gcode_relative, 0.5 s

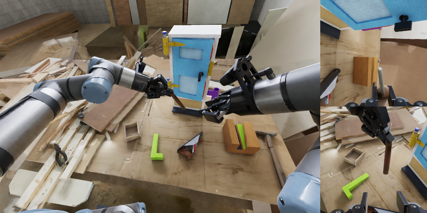R 377 -58 393, 39 59 -71, 84 -55 0, 45. L 501 78 342, 18 -83 -52, 5 -52 85, 18. Camera 73 6 734, 65 19 -74, 17 -98 -10

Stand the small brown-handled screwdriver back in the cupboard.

T1 G91 G1 X0.0 Y0.0 Z0.0 A0.1 B0.0 C-0.1 S44.7
T2 G91 G1 X-28.6 Y-13.8 Z2.5 A-5.8 B15.8 C6.9 S0.0
